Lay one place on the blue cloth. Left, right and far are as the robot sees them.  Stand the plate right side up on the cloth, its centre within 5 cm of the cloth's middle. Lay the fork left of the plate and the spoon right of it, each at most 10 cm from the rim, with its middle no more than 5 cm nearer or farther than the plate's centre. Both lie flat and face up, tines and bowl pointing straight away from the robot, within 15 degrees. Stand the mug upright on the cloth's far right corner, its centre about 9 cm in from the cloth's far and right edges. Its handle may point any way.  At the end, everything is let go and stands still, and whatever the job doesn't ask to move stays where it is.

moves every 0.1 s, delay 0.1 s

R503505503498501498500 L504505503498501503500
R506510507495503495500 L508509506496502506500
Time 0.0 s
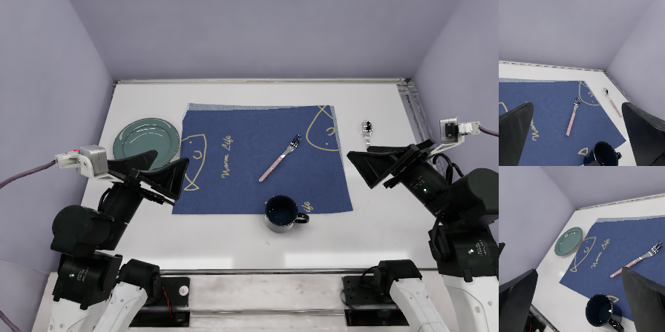C561 R559628332443496582567556549095 L463628327540480589578456455094

R511519513491505490494 L516518511492504511495
R515525518487507486494 L520523515490506516495
R519528521486509483492 L522524517489506520493
R522531522485510481500 L522522518490506521500
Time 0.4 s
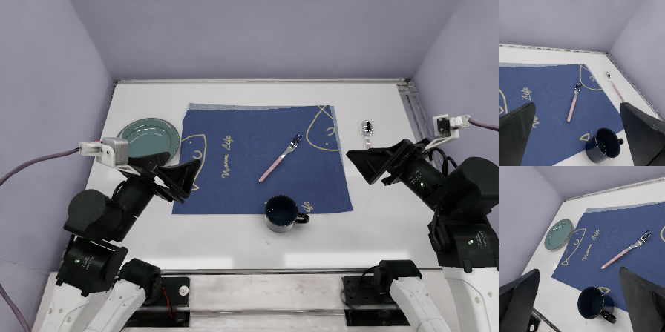C561 R561634336446509584572556540089 L468636331547494588579458455090

R524533522485511480493 L523520517492507522493
R525533521485511479495 L523520516492508522495
R525532521485511479493 L522520517492508522493
R526531521486511479495 L522518517492508522500
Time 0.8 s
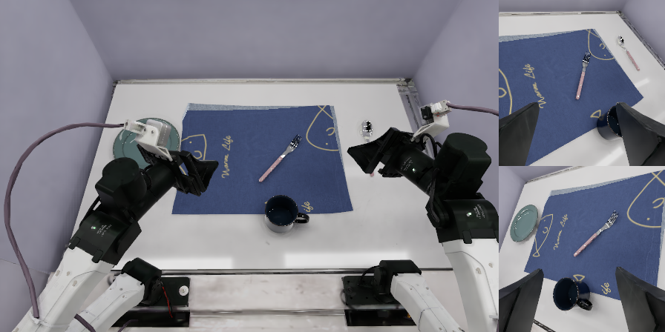C561 R567645343458533585584549523081 L476647336553519583583468454082

R525529521486510478493 L522518517492509521493
R524528520486509478495 L523518517492509521500
R525527521486509478493 L523519517492509521493
R526528521487509479495 L523517516492510521500
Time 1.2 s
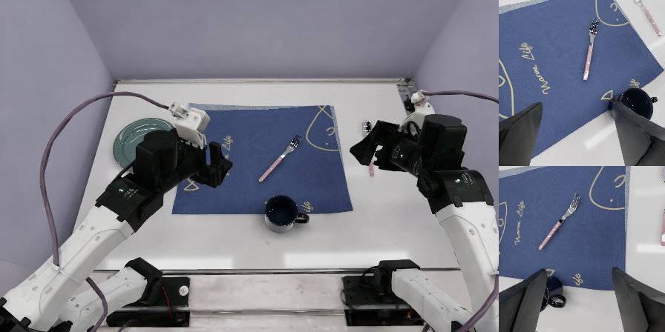C561 R573657350474556579593535506073 L484658343553543573585479451075

R526526522489509481492 L524517517493510520492
R526526523490508482494 L524519518493509519495
R521519520493506485500 L520515514495508515500
R520516520496504487494 L520515515496507513493
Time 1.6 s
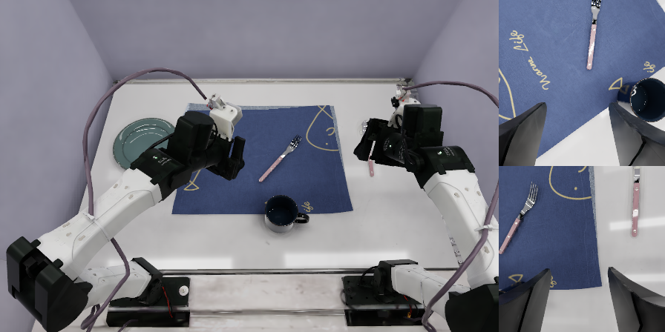C561 R580669356490571570598519494064 L492667348549562561583488446067

R520513521498503489494 L521515517497506511493
R520514524499503490500 L526516520498506510495
R516507523501502492500 L521511515499505507500
R518507525503502493494 L521511515500504506494
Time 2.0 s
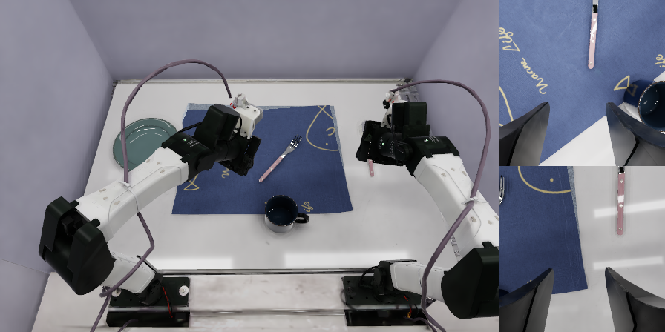C561 R584678360499578562599509491058 L498676353544573553581494442060

R519506527504502493494 L522509517501504505494
R521511531504503493500 L528512522501504504495
R517508527504502494500 L524509518502504503500
R517509527504501495495 L524511518502503502493
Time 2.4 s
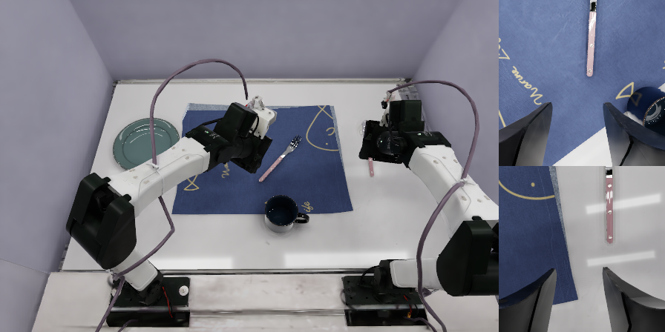C561 R589685364503580559599505488053 L504684357540578548580496440055

R518508528505501495495 L527508522505503500493
R520513531505501496500 L534508528506503499495
R516510526505501496500 L529505524506502498500
R515508526506500497494 L527505521506502498495
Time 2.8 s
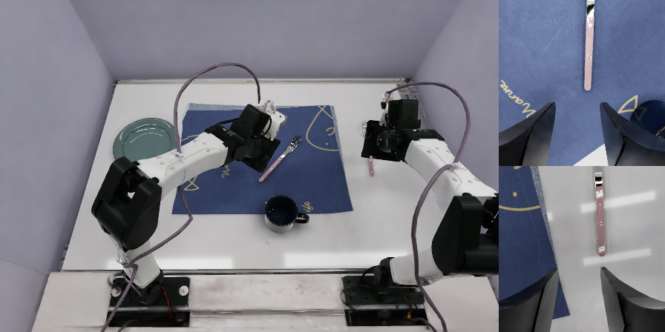C561 R594693370507582557599502486048 L511694362537581545579497439048

R513505525507499497494 L525500520506501497495
R514507524506499497500 L527497522507501496500
R512509522505499498500 L526498521507501496500
R509506519505499499500 L522498517506501496500
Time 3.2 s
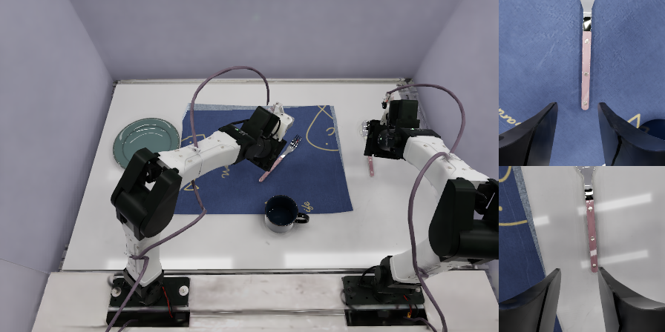C561 R597696374508581558599500485043 L514699366537581545579498438043

R506500517505499499500 L518493514506501496500
R506499515505499499500 L517490514506501496500
R505499514505498499500 L517488513506500496500
R506500515505498499500 L518489513506500496500
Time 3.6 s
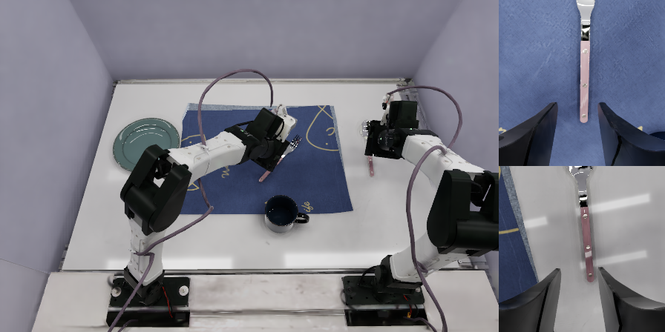C561 R599699376509581558599499485043 L517702368537581545579499438043

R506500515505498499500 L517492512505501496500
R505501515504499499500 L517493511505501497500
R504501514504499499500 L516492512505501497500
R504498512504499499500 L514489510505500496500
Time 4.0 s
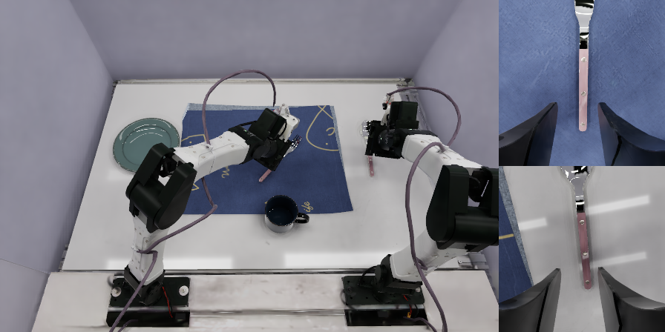C561 R600702378509580559599499485043 L519704369537581545578499438043

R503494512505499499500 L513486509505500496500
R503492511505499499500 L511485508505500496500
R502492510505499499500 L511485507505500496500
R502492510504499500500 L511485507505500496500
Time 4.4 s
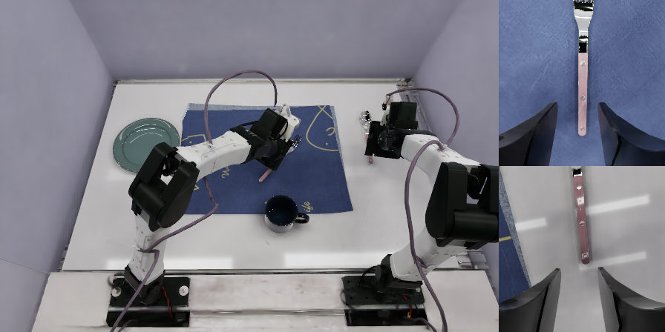C561 R601703378509580559599499485043 L519704370537581545578499438043

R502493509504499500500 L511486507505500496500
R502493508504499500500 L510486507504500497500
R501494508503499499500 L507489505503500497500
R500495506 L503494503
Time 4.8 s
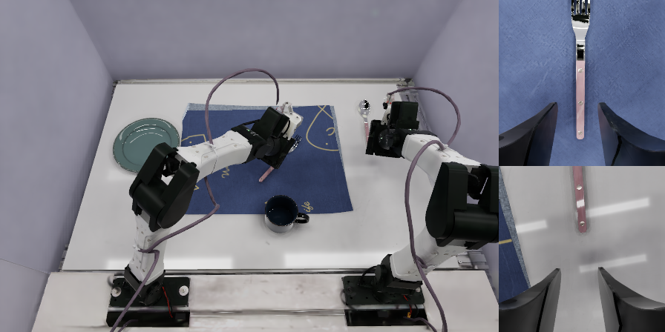C561 R601702379509579560599499486043 L522702371539579548578499437043

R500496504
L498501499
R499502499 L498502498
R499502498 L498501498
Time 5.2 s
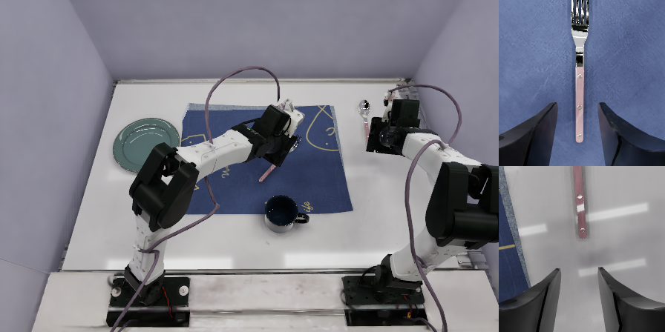C561 R601700381509578562599499486043 L523700372540577549578499438043

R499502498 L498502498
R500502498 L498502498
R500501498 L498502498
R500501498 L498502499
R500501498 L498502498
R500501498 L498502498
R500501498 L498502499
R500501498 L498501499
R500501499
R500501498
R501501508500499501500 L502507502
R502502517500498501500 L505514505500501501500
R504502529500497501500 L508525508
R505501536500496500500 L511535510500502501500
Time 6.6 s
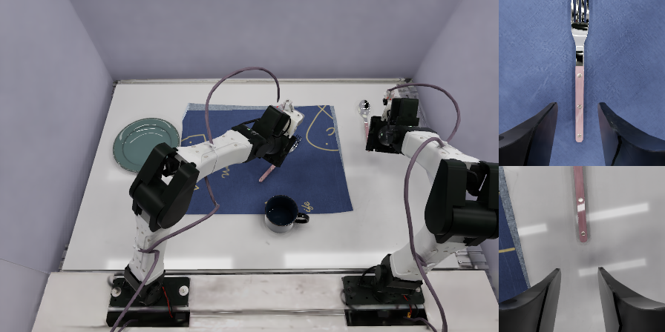C561 R601701385508578562599500487043 L523702372540578549578499438043

R506500538500495500500 L510536509
R506499537499495500500 L508531507
R506500536499496500500 L507521507
R506501534498496500500 L506517506502502499500
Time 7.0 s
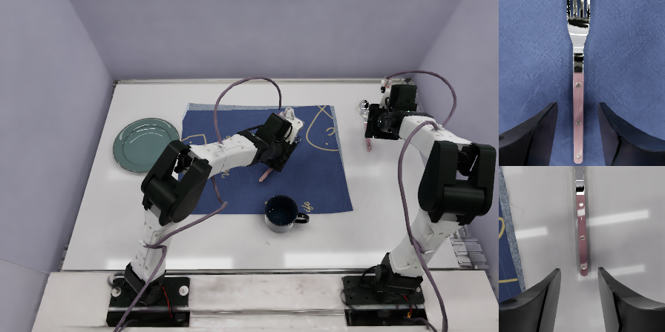C561 R603701397507577563600499490043 L524711373538579547578499438043

R505502528498497501500 L505514505
R504503523498498501500 L503513503
R503503512 L502511502
R501502504 L502509502
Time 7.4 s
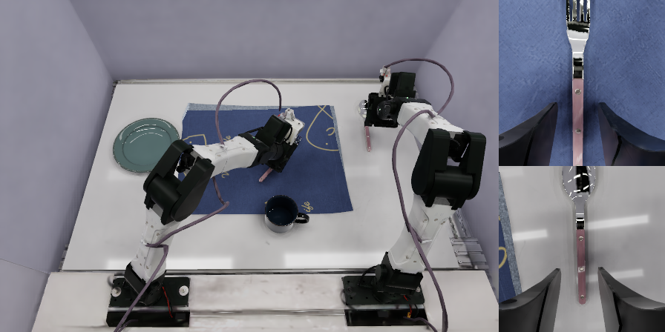C561 R604701407505577563600500492043 L524713374539578548578499438043

L502509502
L502509501
L501509501500502500460
L501506501500501500460
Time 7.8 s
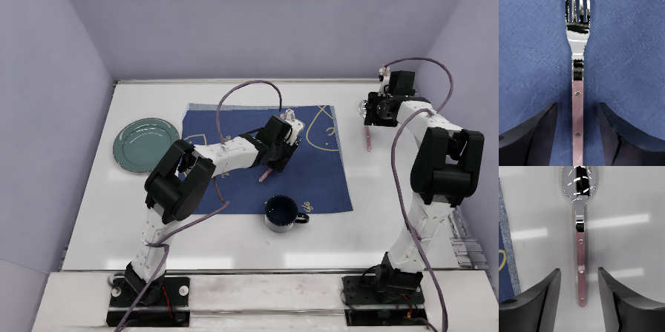C561 R604702407505578563600500492043 L525714374539578548578499437037

L501502501500501500470
L499502500500500501490
L499501500500500501489
L499501500500500500489
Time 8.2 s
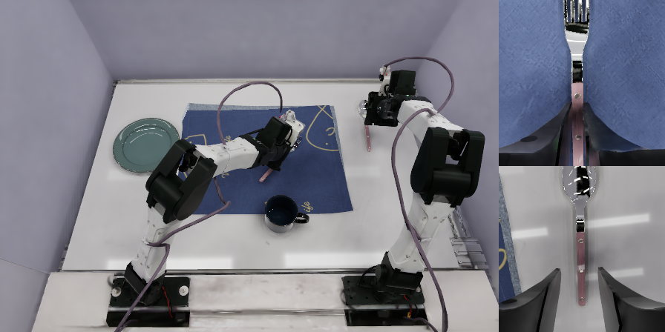C561 R605702407505578562600500493043 L525715374540578548577499436011

L499492500
L499484500
L499479500
L499475500
L500471500
L500468500
L501466501
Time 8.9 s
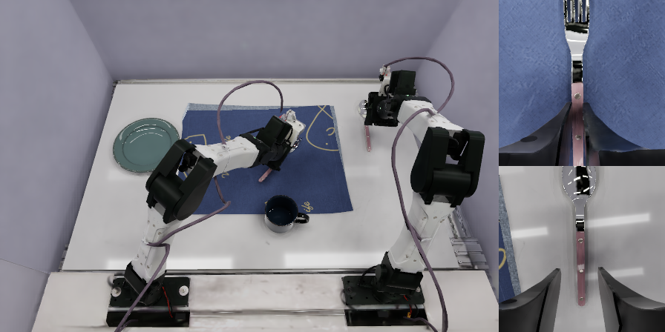C561 R605702407504578562600500493043 L525714374539579547577500436011

L502464502
L502461503503499498490
L503459504503499497490
L503458505504499497490
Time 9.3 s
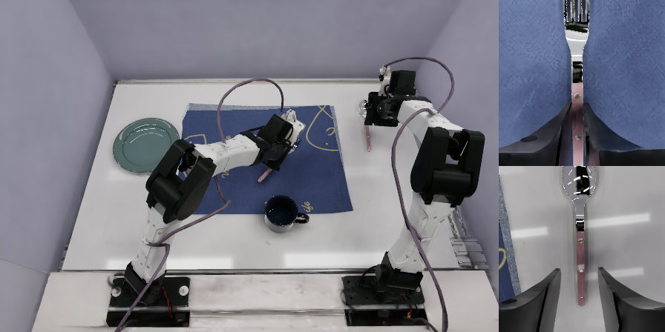C561 R605702407504578562600500493043 L524714373538581545577500436011

L504459505504499496490
L503461505504499496490
L503463505505499496490
L504463505505499495490
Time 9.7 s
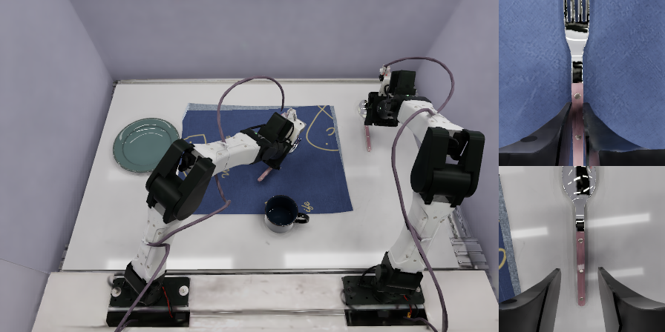C561 R605702407504578562600500493043 L524713373537582544577500436011

L504462506505499495490
L504462506505499495490
L504464506505499495490
L504472505504499496490
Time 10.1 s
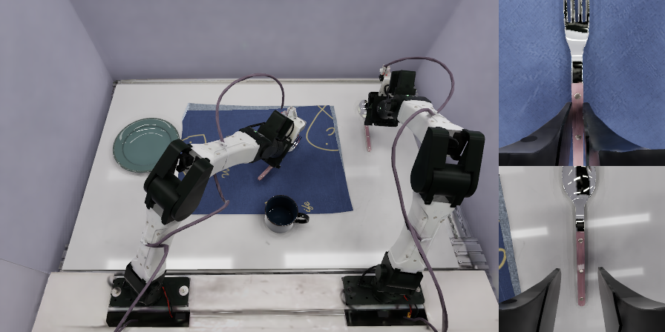C561 R605702407504578562600500493043 L524708373538581545577500436011

L502487502
L499502499
L497511498498499502490
L498512497
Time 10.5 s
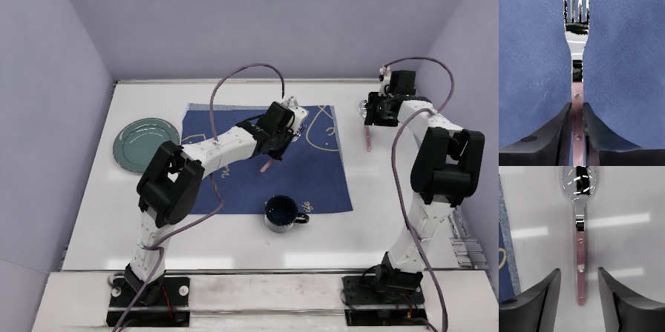C561 R605702407504578562600500493043 L526700375541577549577499436011

L499511498
L499511498
L499510498
L499510498
L499510498
L499510498
L499509498
L500506499
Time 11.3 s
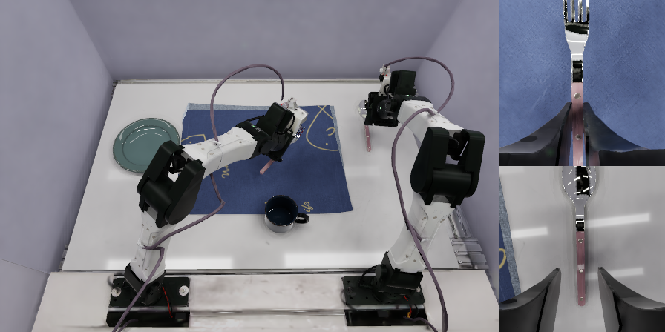C561 R605702407504578562600500493043 L525702374540578548577499436011

hold
L502498502
L502497502
L502497502
L502497502
L502497501
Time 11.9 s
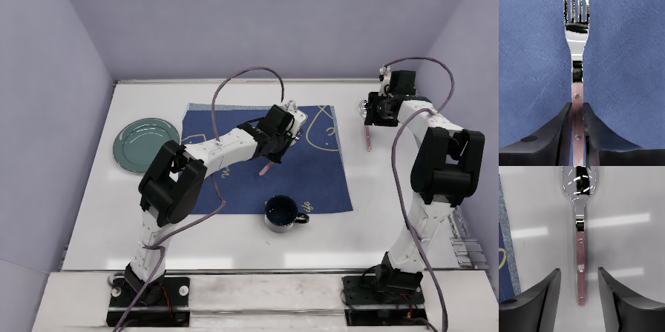C561 R605702407504578562600500493043 L525704374540579547577499436011

L502497501
L501498501
L501498501
L501498500
R501507504 L494496500500497500490
R502513509 L488494500500493500490
R502523512 L476492500500485500490
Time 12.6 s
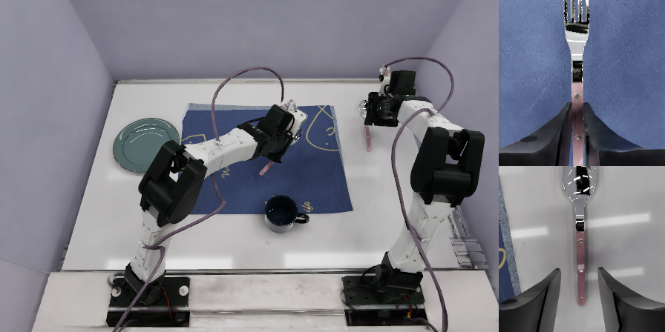C561 R605703408504579562600500493043 L525704374539578548578499438011

R503528515 L464489499500479500490
R502526511 L455483500501474499490
R502520510 L452474502503471498490
R501512508503500499500 L450472505504468497490
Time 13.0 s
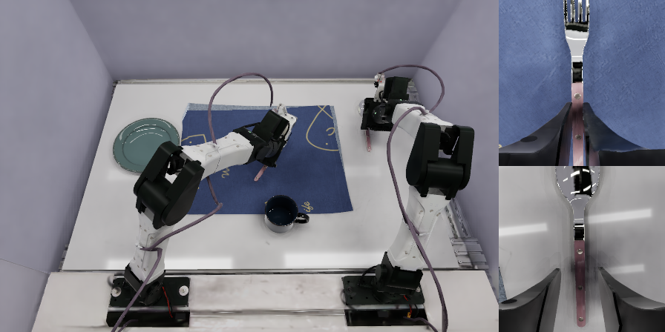C561 R605712409504580560600500493043 L517706372529581551587500450011

R501510505503500499500 L449477504504468498490
R501509502 L448484501503468499490
R500509500 L446489498502468500490
R500508498 L444491497501473500490
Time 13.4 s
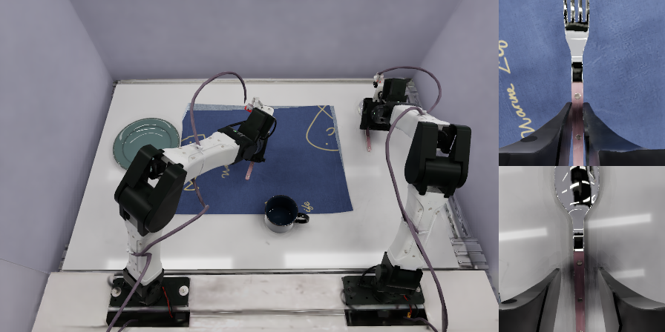C561 R605713412504578562600500493043 L504702373515578560597500477011

R500508497 L442490496501478501490
R500508496 L441490496501483501490
R499508496 L442493496501488501490
R499508495 L445496496501493501490
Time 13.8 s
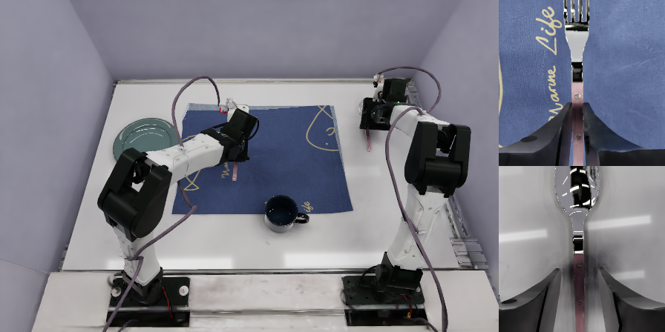C561 R605714412504578563600500493043 L489702373502578562600500497011

R499507496 L458497497501497501490
R500504498500500500460 L467500498
R500501500500500500460 L475502499502502500490
R500501499500500500470 L481511498502504499490
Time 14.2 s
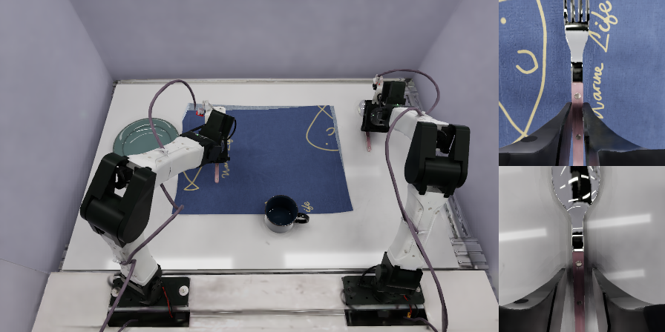C561 R605715411505578562600500493021 L475704372496579561600501506011

R500501499499500500489 L483518499502503499490
R500501499499500500489 L490518501503503499490
R500501499499500500489 L496516502503503499490
R500491499 L500514503503503500490
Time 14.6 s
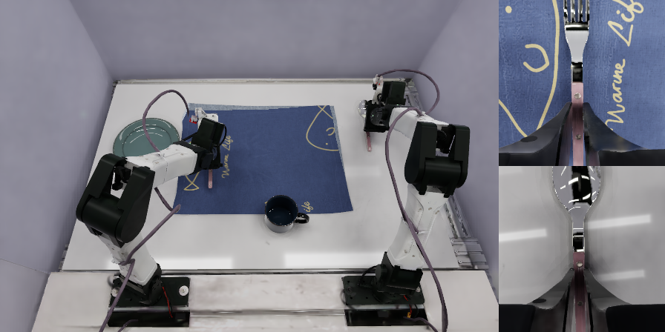C561 R605715412505578562600500493012 L470710371497579561600500505011

R500483499 L500514502501503500490
R500479499 L499514500
R499474499 L498510498499503501490
R500471500 L498507498
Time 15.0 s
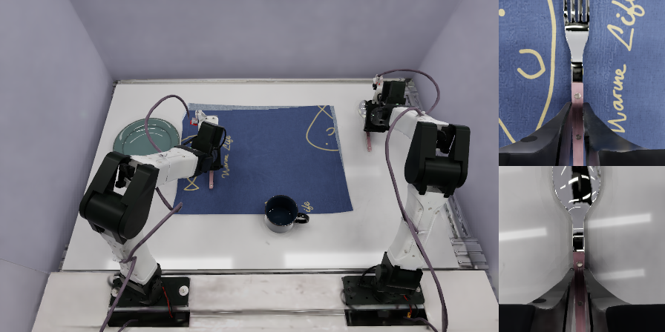C561 R605715411504579561600500493012 L471713372498577563600499505011

R500468501 L497505497
R500466502 L497505497
R500464504503500500490 L496506496498502502490
R501461505504500500490 L496506496498502502490
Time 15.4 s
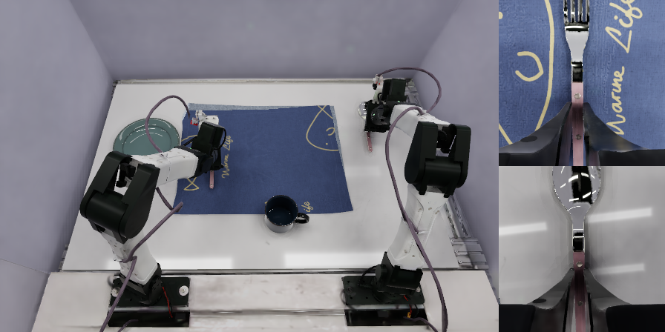C561 R605715410504581558600500493012 L471713372499577564600498504011

R501459506505500500490 L497505496
R501458507506500499490 L498504497
R501459507507500499490 L499502498
R501460508507500499490 L499501499
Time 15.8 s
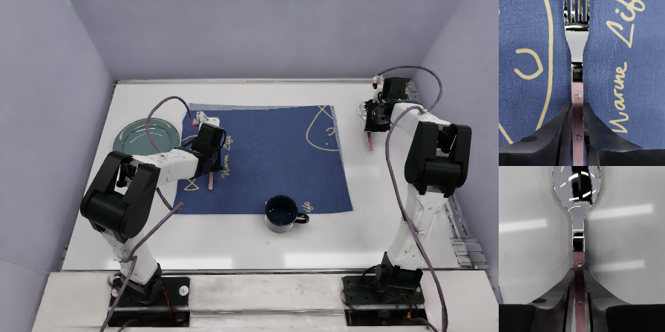C561 R605714409504582557600500493012 L471714371499577563600500502011

R501460509507500499490 L499501499500500500520
R501462509507500499490 L499501499500499500520
R501462509507500499490 L499501499500499500519
R501463509507500499490
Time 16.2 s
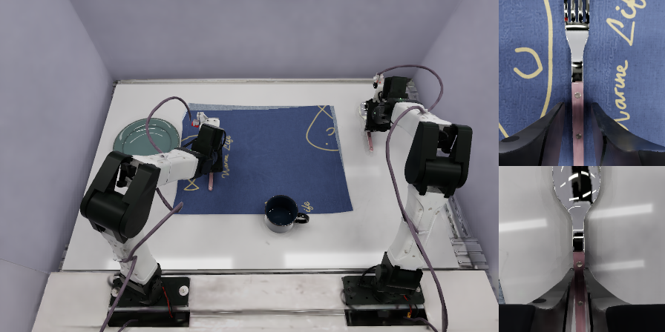C561 R605713409504582557600500493012 L471714371499578563600500502029

R501465508507500499490
R501473507506500499490
R500488503
R500503499
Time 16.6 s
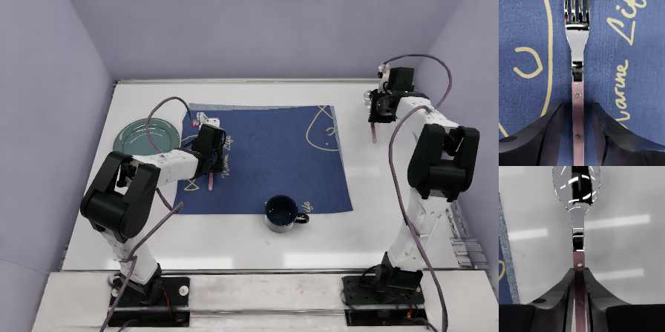C561 R605701412505577564600500493012 L471715371499578563600500502031

R500512497
R500513497
R500512497
R499512497
R500512497
R500512497
R500511497
R499511497
R500507498
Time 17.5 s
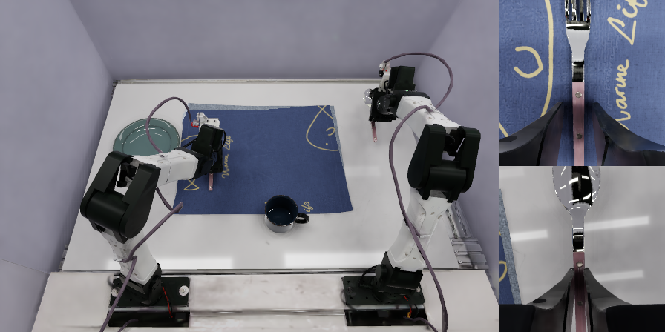C561 R605702412505578563600500493012 L470715371499578563600500502031

R500503499
hold
R500498501
R500498501
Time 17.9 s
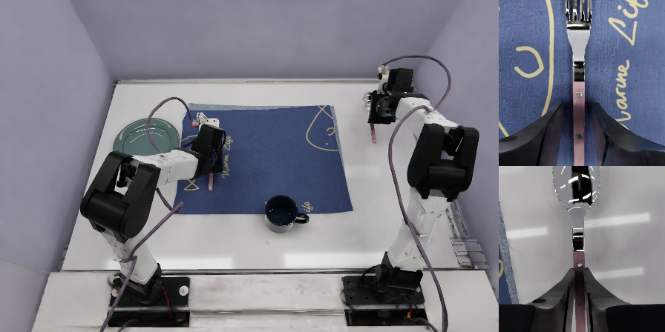C561 R605704411504579561600500493012 L470715371498578563600500502031

R500498501
R500498501
R500498501
R500497502
R500497502
R500498502
R491495495501499500490 L501489501
R482492489501498500490 L500478501
R472489482501497500490 L500465500
R463479480503496500490 L499453501501499498500
R457468483506496500490 L496454502505494494500
R457466484507496500490 L492464500507490490500
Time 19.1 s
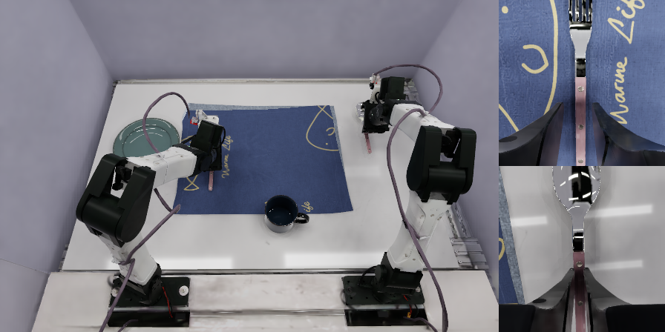C561 R598708403502582557600500497012 L470709371498578563600500503031

R460471483507498500490 L487481495507485487500
R462479481505499501490 L484494491506483486500
R462484479504500501490 L484498492508481484500
R461485479504500501490 L486494498511480482500
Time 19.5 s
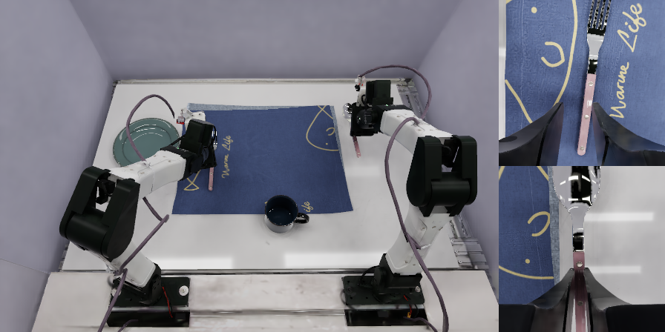C561 R586703396498581559600499504012 L466705368497575566598490516031

R461485479505500501490 L487489502514479481500
R461484479505500501490 L488486504516479481500
R462484480505501501490 L488486504516479481500
R463485481505502501490 L488486504516479481500
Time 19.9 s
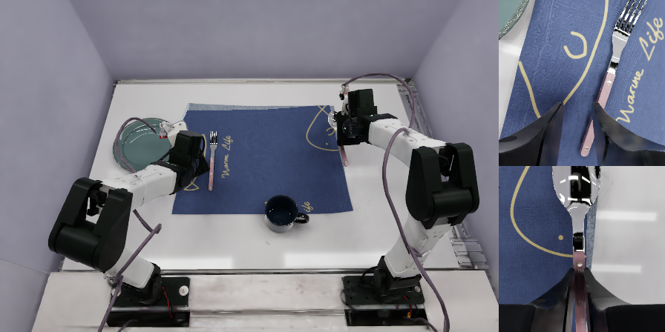C561 R574703388496581559600499508012 L461707365494570571590474534031

R463487480505504501490 L487487505516479481500
R464490479504504501490 L486487505516479481500
R465492479504505501490 L486487505516479481500
R466494480504505501490 L486487504516479481500
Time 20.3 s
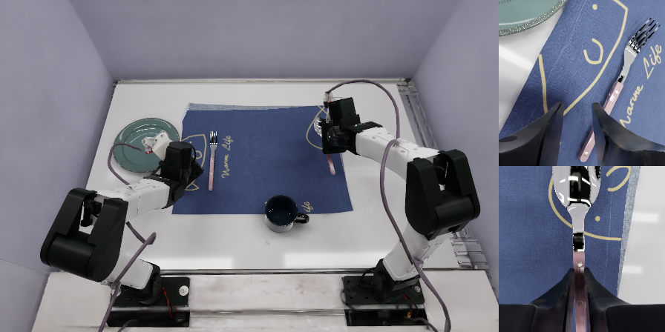C561 R561703380495581559599499511012 L456708364489564576577457548031

R471497483504506502490 L485486504516479481500
R475500485505506502490 L485486504516478482500
R482507490505506502490 L484487504516478482500
R486514494505506501490 L484487503516478482500
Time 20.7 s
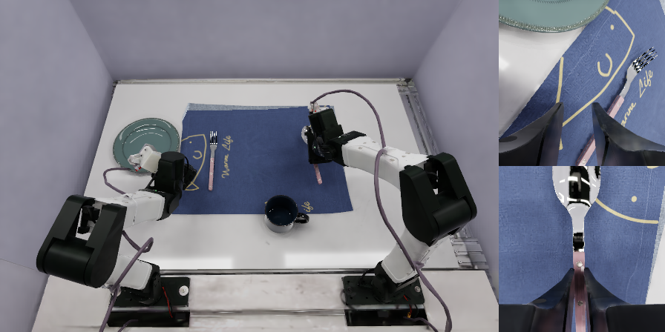C561 R552706374495581559599498511012 L452709362482558579558441556031

R491515500505506502490 L483488502516478482500
R495516504505505502490 L482488502516478482500
R498517505503505501490 L482487503516478482500
R499517504502504500490 L482488502516478482500
